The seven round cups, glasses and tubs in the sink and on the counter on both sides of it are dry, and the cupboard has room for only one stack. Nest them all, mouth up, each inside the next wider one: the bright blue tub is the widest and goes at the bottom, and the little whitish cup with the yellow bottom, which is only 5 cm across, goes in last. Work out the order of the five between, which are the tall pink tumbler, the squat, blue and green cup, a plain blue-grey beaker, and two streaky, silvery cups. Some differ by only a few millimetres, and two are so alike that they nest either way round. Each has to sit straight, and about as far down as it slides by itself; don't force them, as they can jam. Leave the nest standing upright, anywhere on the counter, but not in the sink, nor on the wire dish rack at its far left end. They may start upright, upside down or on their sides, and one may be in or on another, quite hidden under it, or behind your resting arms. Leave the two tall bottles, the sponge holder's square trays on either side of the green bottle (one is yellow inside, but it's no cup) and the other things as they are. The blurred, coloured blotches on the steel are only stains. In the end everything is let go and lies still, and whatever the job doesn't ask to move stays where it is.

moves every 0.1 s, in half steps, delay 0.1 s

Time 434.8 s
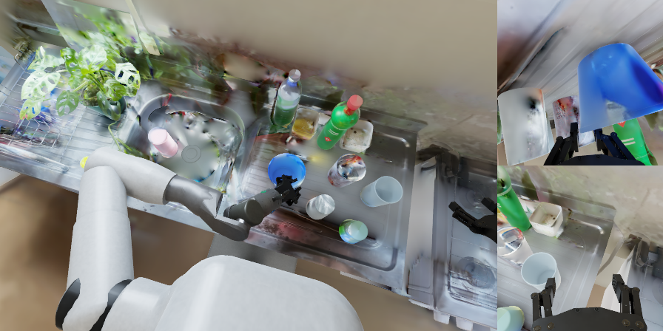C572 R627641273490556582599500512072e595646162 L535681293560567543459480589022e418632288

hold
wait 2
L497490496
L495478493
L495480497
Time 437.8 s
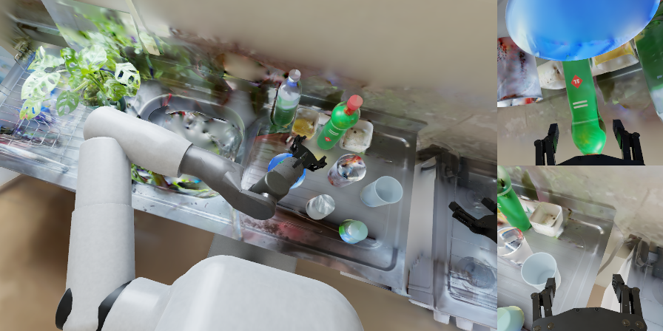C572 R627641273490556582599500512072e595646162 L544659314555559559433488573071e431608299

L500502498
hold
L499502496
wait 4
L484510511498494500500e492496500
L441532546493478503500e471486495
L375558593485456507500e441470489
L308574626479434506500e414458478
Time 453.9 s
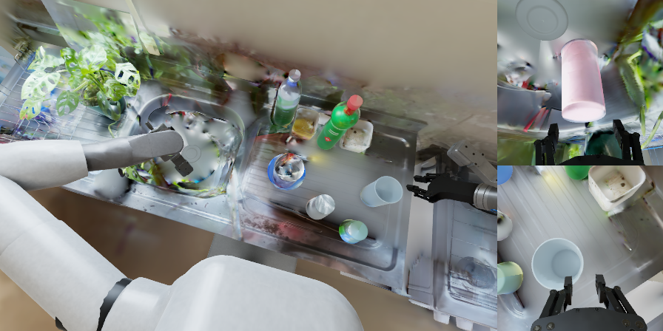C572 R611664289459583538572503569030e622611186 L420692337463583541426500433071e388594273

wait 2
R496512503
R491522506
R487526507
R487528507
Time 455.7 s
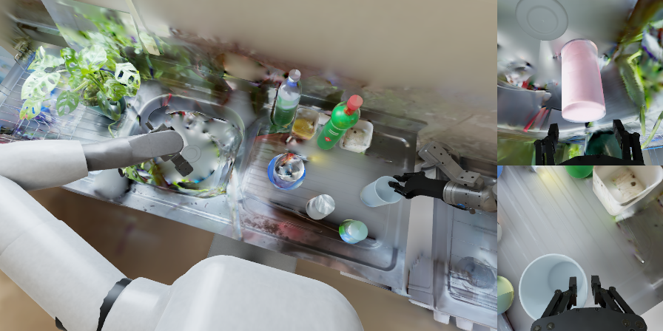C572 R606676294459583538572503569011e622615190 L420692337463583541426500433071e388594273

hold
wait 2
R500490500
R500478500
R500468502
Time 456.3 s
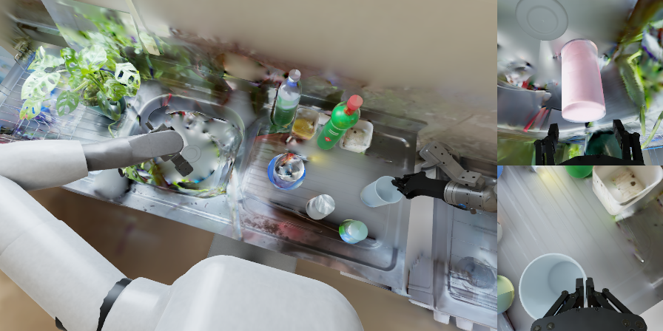C572 R606676294459583538572504569003e622615190 L420692337463583541426500433071e388594273

R500466502
R500466502
R498476502
R498488502
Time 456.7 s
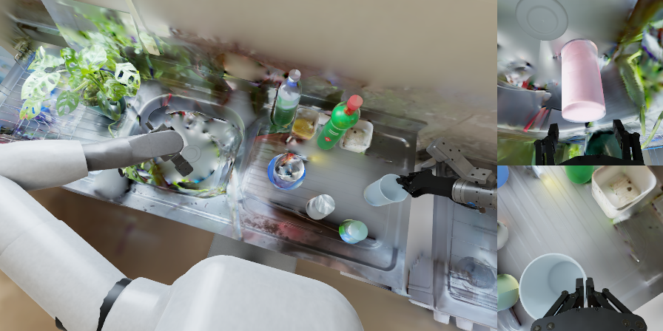C572 R606670294459583538572504569003e622613189 L420692337463583541426500433071e388594273

Re502490500
hold
hold
hold
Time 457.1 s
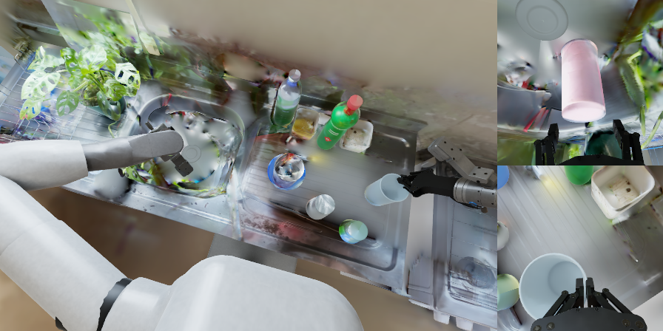C572 R606669294459583538572503569003e622612189 L420692337463583541426500433071e388594273

hold
hold
hold
hold
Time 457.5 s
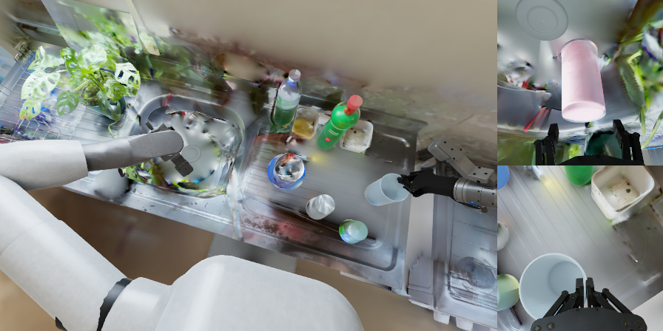C572 R606669294459583538572503569003e622612189 L420692337463583541426500433071e388594273

hold
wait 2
R493496507e500500502
R474486525505502505498e500504510
R446472547510502512498e500508520
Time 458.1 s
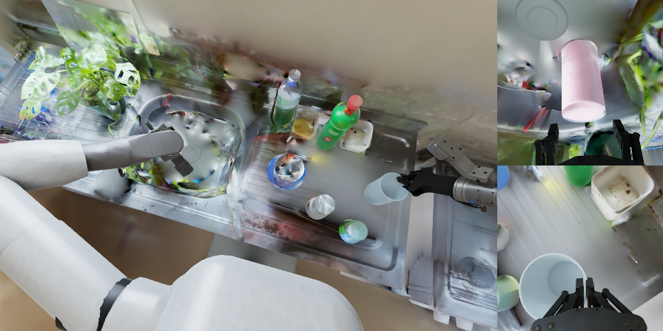C572 R605668295459582539572503569003e623612190 L420692337463583541426500433071e388594273

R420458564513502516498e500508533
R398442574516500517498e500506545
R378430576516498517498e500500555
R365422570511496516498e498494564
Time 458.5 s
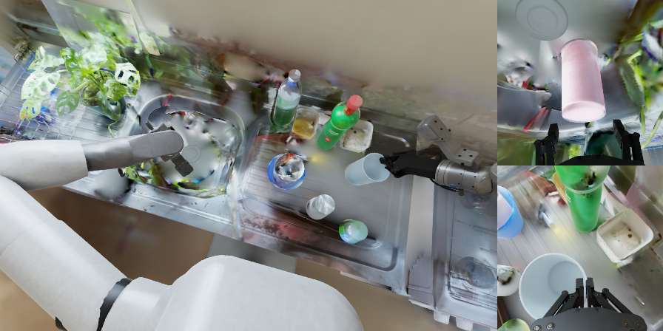C572 R588659308450573547573506568003e623613197 L420692337463583541426500433071e388594273

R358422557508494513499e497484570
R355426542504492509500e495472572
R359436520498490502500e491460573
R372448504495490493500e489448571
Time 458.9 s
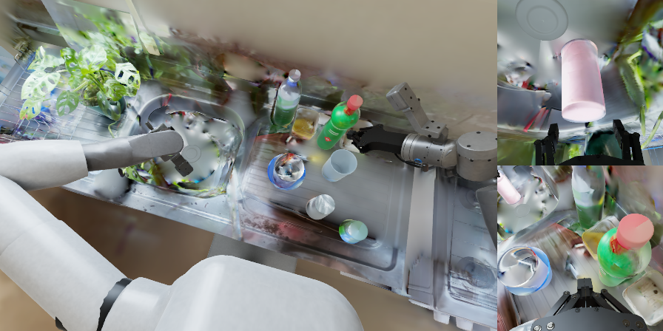C572 R559645319442566548571510570000e622609211 L420692337463583541426500433071e388594273

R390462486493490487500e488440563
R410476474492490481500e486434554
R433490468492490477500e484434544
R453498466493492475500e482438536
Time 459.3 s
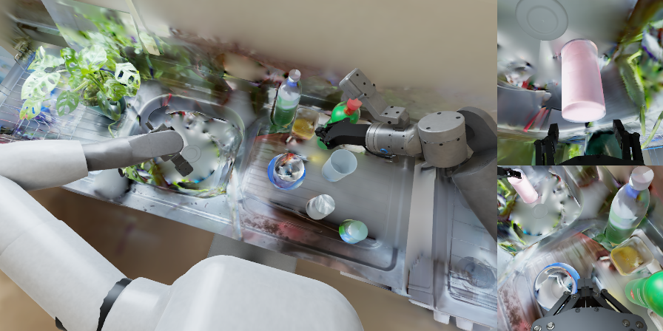C572 R538638315446573541567509574000e619598222 L420692337463583541426500433071e388594273

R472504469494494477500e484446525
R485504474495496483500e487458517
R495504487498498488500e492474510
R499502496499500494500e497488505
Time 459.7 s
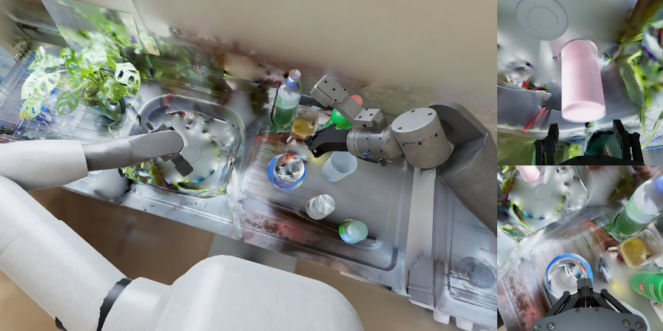C572 R533638310455582536565503576000e616588227 L420692337463583541426500433071e388594273

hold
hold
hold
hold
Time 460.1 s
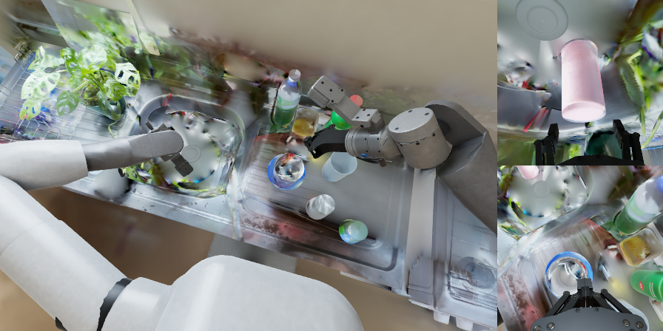C572 R533639309456582535565503576000e617588226 L420692337463583541426500433071e388594273

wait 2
R516514499500504500500e506508489
R556544494502514500500e522524457
R600580481504528497500e537542416
R625604460503538495500e538550387
R623608440501540496500e530544376
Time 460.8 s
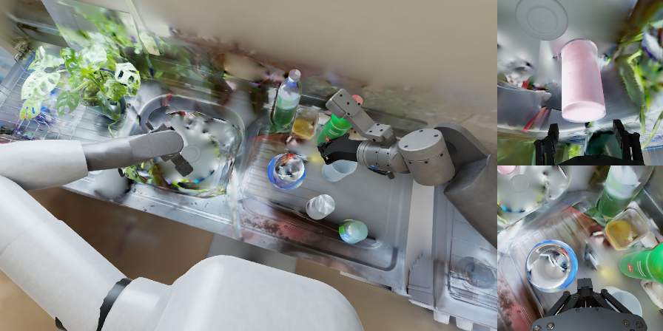C572 R547649308463582544575499566000e620592217 L420692337463583541426500433071e388594273

R603592432497536496500e517530387
R565560447497524496500e506516426
R523526473498510498500e502506467
R500506492
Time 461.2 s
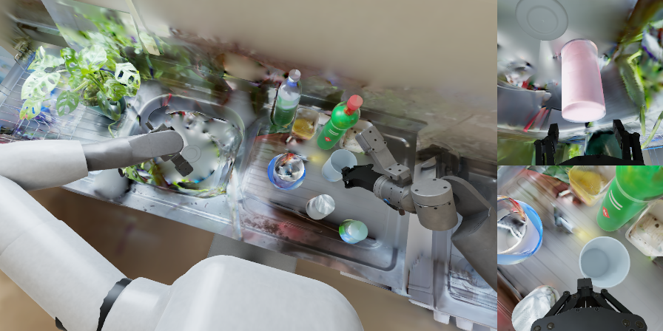C572 R565664298476583550587496548000e624598198 L420692337463583541426500433071e388594273

hold
hold
hold
R495510505500498502530
R492520512500498502530
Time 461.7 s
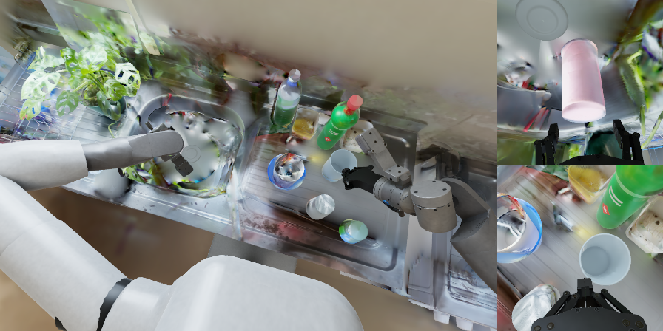C572 R565664298476583550588497548003e624598198 L420692337463583541426500433071e388594273

R494524513498500502524
R494524513498500500506
R494526513
R492524514
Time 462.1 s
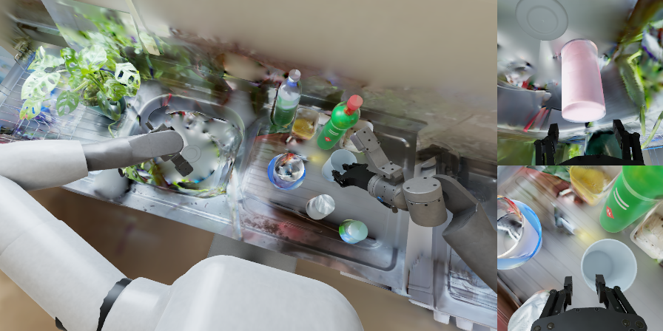C572 R563668301475583550587498549030e624599202 L420692337463583541426500433071e388594273

R494524513
R495526515
R496520509
R497516507
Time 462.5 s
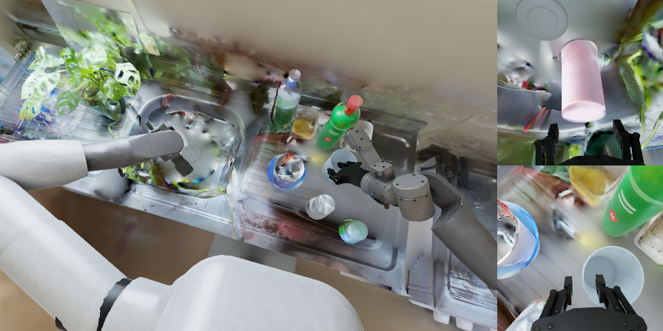C572 R562673303475583549587498549030e623600206 L420692337463583541426500433071e388594273

R498514509
R498514509
R497510507
R501506504500500500470
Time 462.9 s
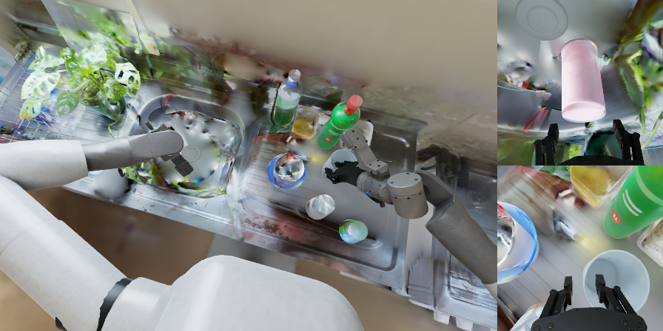C572 R561675305475583549587498549030e623601208 L420692337463583541426500433071e388594273

R502502502500500500470
R502502500500502500482
R500502500500502500495
R500502500500500502495
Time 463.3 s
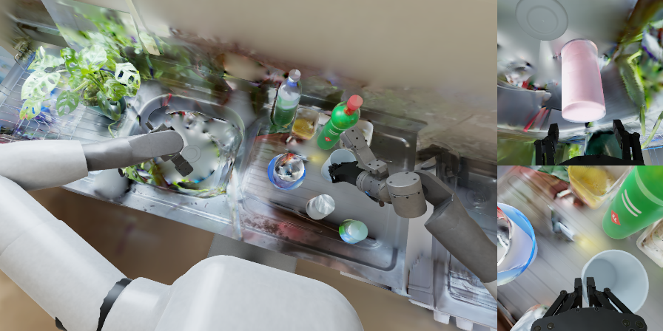C572 R561676305475583550588497548006e623601209 L420692337463583541426500433071e388594273

R500500500500500502495
R502490500
R502478500
R500468502
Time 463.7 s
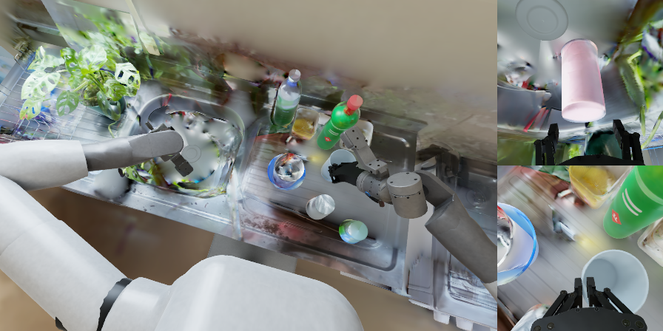C572 R561675304474583549588499548006e623601208 L420692337463583541426500433071e388594273

R499462506
R501462504
R501462504
R501462506
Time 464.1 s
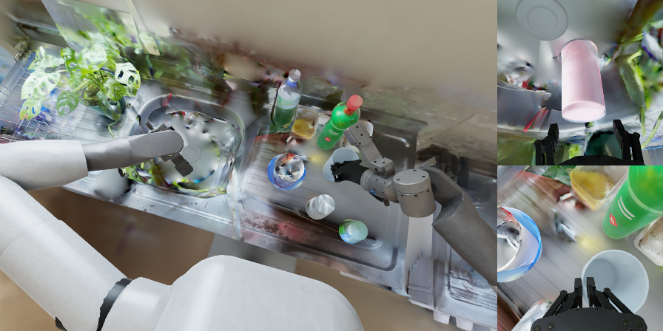C572 R561669304474584549588499548006e623599207 L420692337463583541426500433071e388594273

R499462506
R501466506
R501468506
R501466504
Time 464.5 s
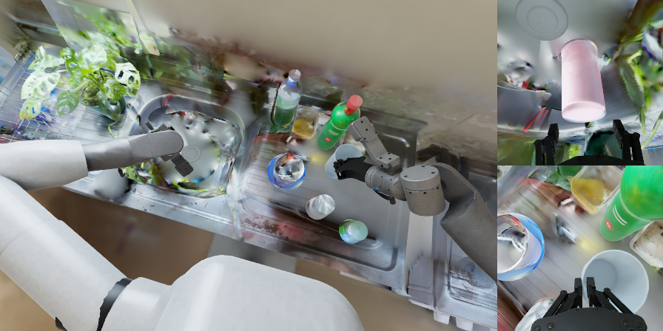C572 R561664304474583549588499548006e623598207 L420692337463583541426500433071e388594273

R499462504e500478500
R499462506e500476500
R501462506
R499462504
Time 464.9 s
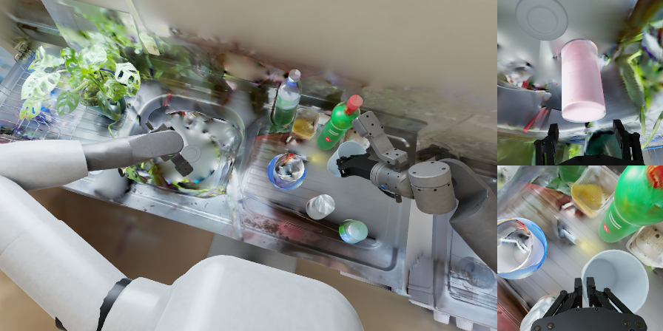C572 R561658304474583549588499548006e623595206 L420692337463583541426500433071e388594273

R499472504
R501472506
R501470504
R501462506
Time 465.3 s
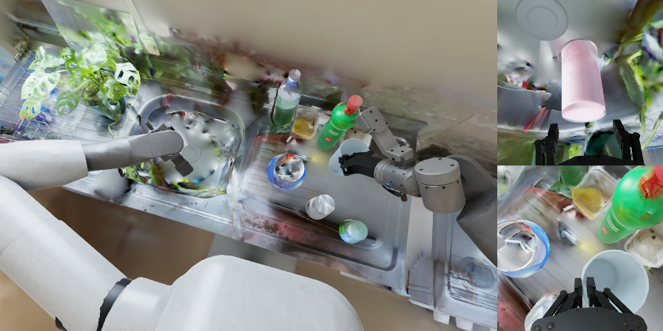C572 R561653304474584549587499548006e623593206 L420692337463583541426500433071e388594273

R501462506
R501462506e498474500
R501462506e498472498
R501472506
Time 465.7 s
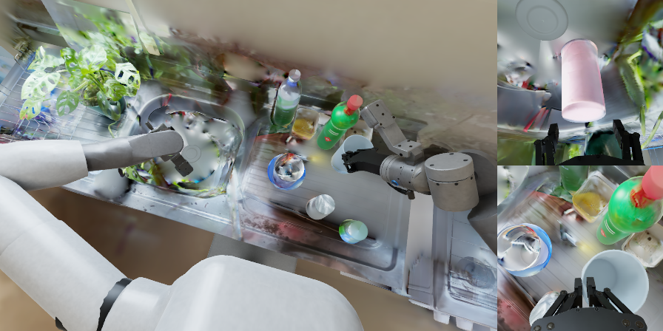C572 R561647304474583549588499548006e623591206 L420692337463583541426500433071e388594273

R501486506
R500494502
R500494502
R498494502
R498496502
R498496502
R500496502
hold
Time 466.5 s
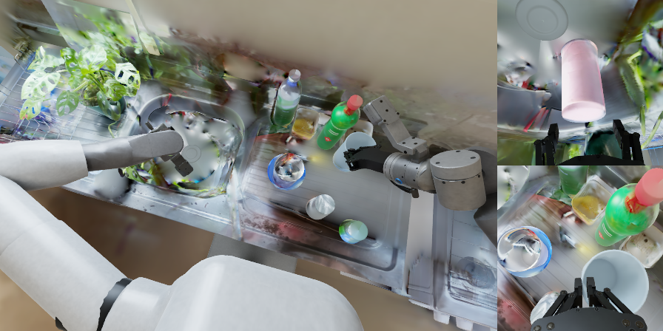C572 R561645305474583549588498548006e623589206 L420692337463583541426500433071e388594273

hold
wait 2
R476494502500494500495e496490513
R417478501503482504495e487468541
R353466489503470506495e473438570
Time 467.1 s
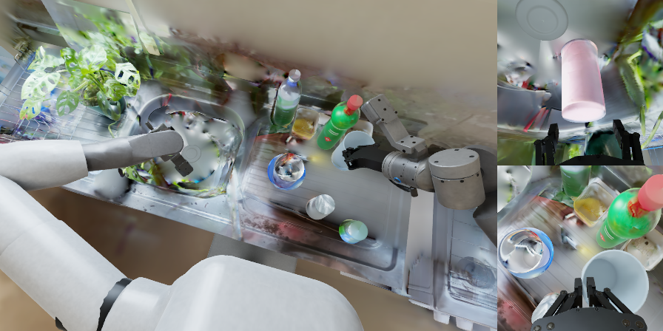C572 R557644305472583549586499551006e622586208 L420692337463583541426500433071e388594273

R328466472500464500495e456412582
R346478458499466494495e441398574
R386492456498474490495e441404552
R439502469496486491495e457436529
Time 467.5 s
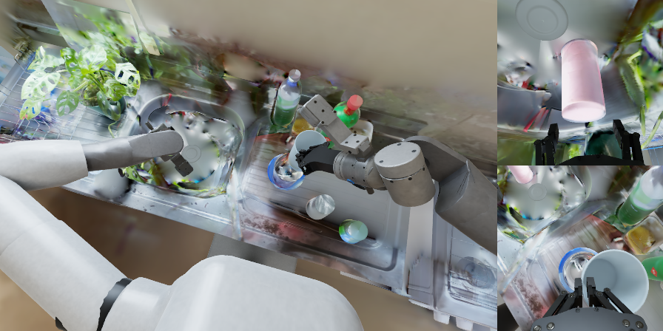C572 R523638298461583540572500570006e613571222 L420692337463583541426500433071e388594273

R479504488499496494495e479472510
hold
hold
hold
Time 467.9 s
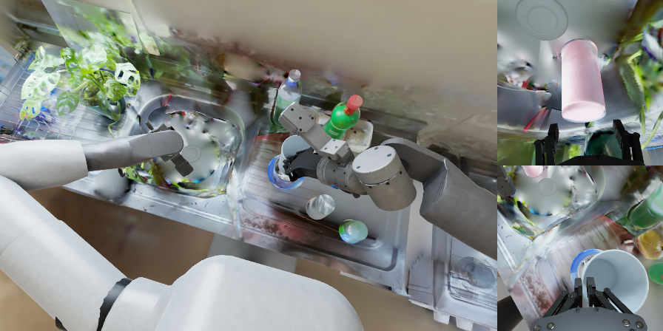C572 R521638297462584540570498571006e609565225 L420692337463583541426500433071e388594273

hold
R499512496
R499524496502500500495
R499524496
R499522496
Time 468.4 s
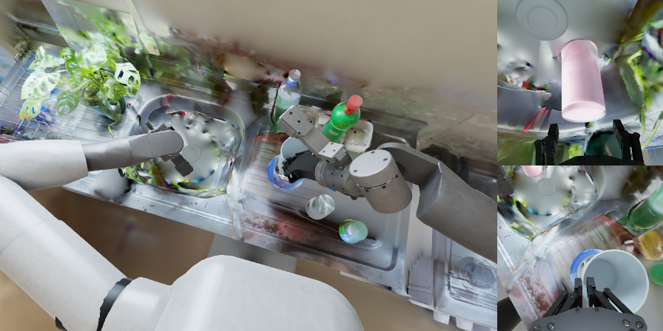C572 R520641296462583540570497571006e609566225 L420692337463583541426500433071e388594273

R500520500
R500524498
R500526498
R500528498
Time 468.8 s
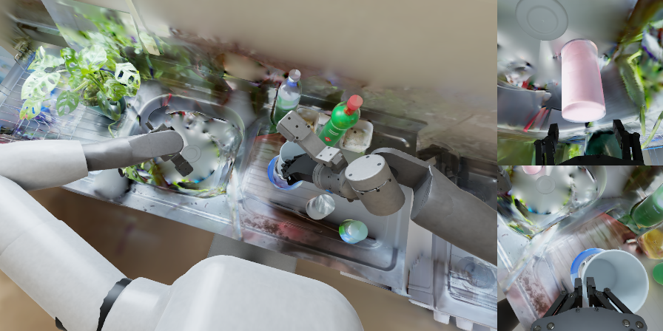C572 R520645296462583541570497571006e610567226 L420692337463583541426500433071e388594273

R502532498
R502526498
R500526498
R500528500
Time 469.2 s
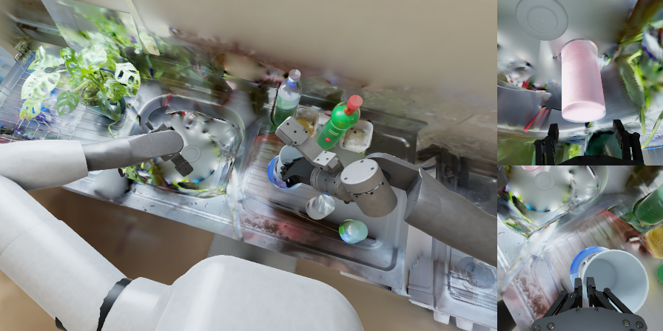C572 R520650296462583541570497571006e610569228 L420692337463583541426500433071e388594273

R500532498
R500522498
R499524496
R500528498
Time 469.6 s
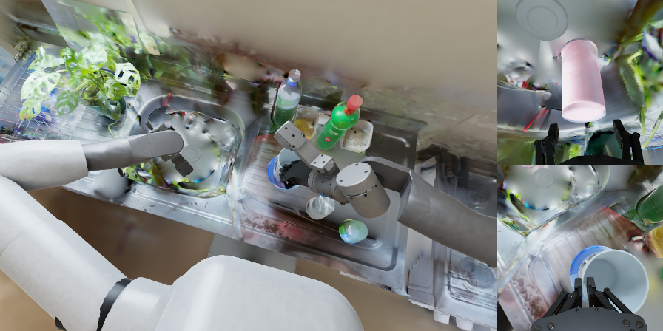C572 R520655297462583541570497571006e610571230 L420692337463583541426500433071e388594273

R499534496
R500522498
R502522498
R500526500
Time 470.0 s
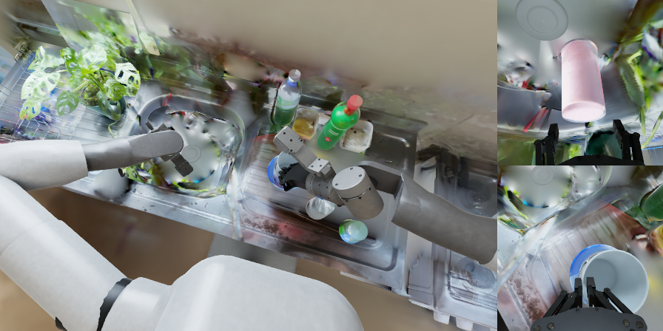C572 R520659296462583540570497571006e610573232 L420692337463583541426500433071e388594273

R502524498
R500520500
R500518500
R502512500500500498519
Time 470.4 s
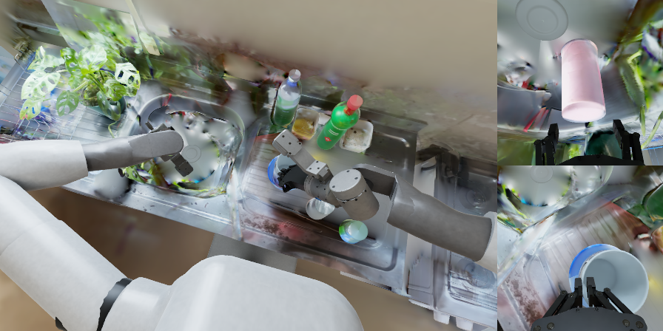C572 R520663296462583540570497571006e609574233 L420692337463583541426500433071e388594273

R502506500500500498519
R500502500500500500515
hold
hold
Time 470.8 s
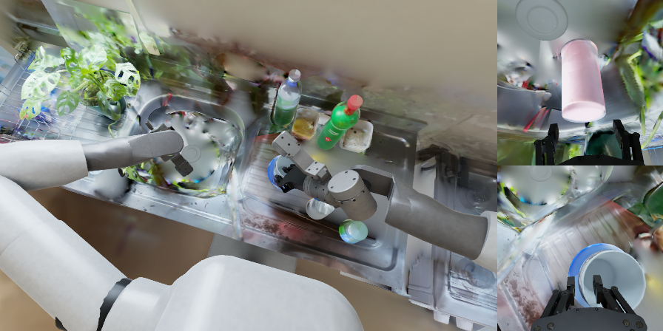C572 R520664296463584540570497571023e609575233 L420692337463583541426500433071e388594273

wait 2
R504490497
R505478495
R503468495
R501470496
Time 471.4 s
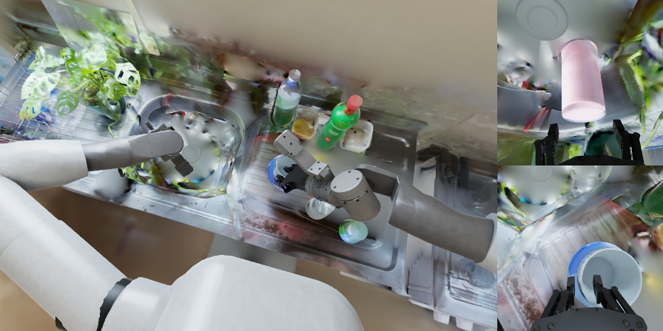C572 R521662295463584540571497571024e610574232 L420692337463583541426500433071e388594273

R503470495
R503470493
R503468495
R501470496
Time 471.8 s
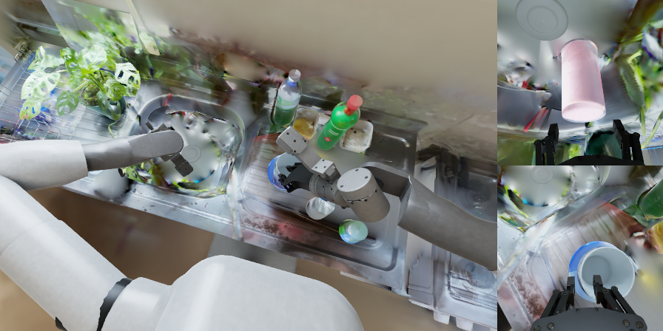C572 R522656295463584540571497571024e611572229 L420692337463583541426500433071e388594273

R502482498
R500494498
hold
hold
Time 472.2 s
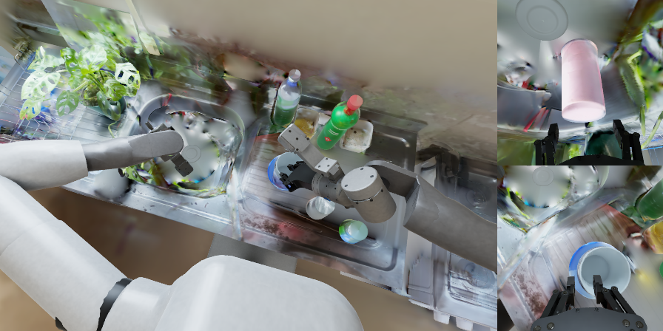C572 R522653294463584541571497571024e611571227 L420692337463583541426500433071e388594273

L496506503
L495510505
L495514505
L496512503e496520499
L496510503e495524497
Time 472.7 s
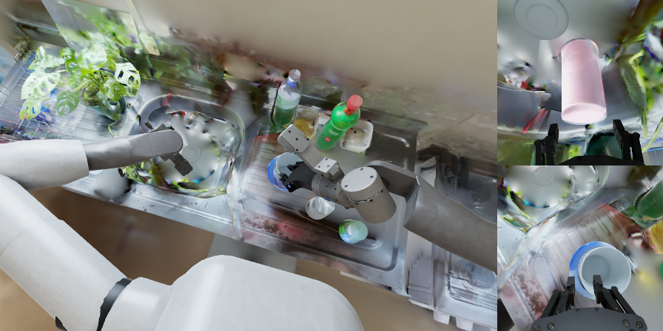C572 R522653294463584540570497571024e611571227 L419694338463583542426500433071e388595274

L496510501
L496510503
L497508505
L499508504
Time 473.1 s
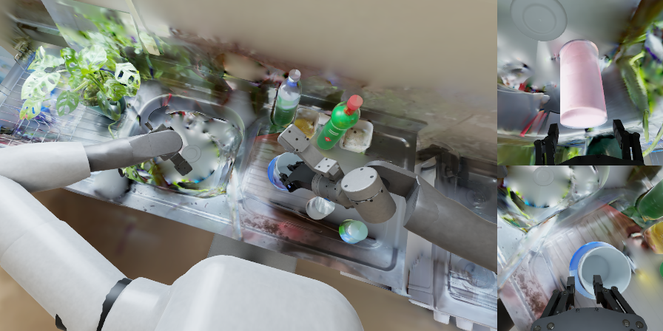C572 R522653294463584540570497571024e611571227 L418696338462583541426500433071e387597273

L501506504
L500506502
L499508504e498514498
L499508504e498516498
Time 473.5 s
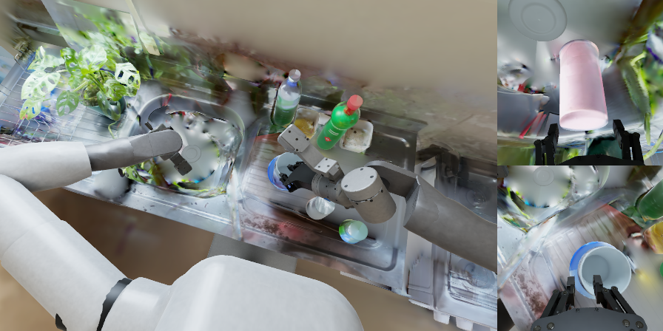C572 R522653294463584540570497571024e611571227 L418697339463583542426500433071e387598273

L494510501
L496506501
L496506503
L499508504
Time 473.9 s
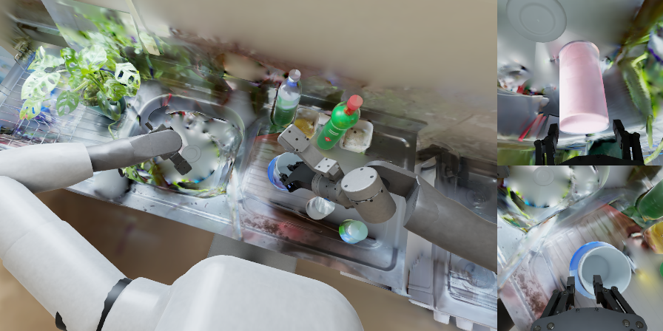C572 R522653294463584540570497571024e611571227 L417698339462583541426500433071e387600273

L499506504
hold
hold
hold
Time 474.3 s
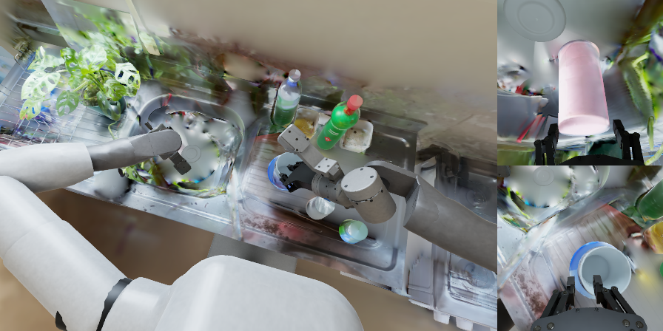C572 R522653294463584540570497571024e611571227 L417699340463583541426500433071e388600274

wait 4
L497510505
L491518508500500502500
L489518508
L491518506
L491518506
